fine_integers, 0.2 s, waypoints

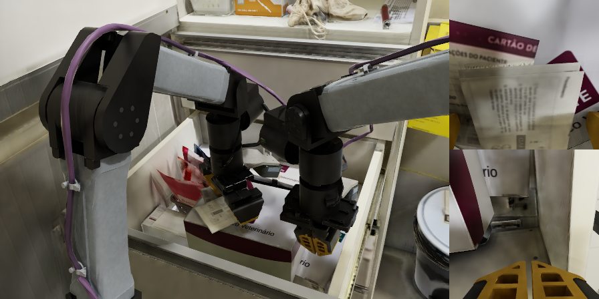R 200 -45 -232, -2 -3 -100, -39 -92 4, 0. L 314 111 -250, 1 0 -100, -81 -59 -1, 93. Camera -241 -10 239, 82 18 -54, 16 -98 -9
20045,-4539,-23209,30445,-6209,-243,0,31422,11129,-25036,-27970,14237,-147,9300

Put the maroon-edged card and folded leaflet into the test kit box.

20041,-4542,-23213,30447,-6209,-241,0,31498,11056,-25928,-28241,13731,-148,9300
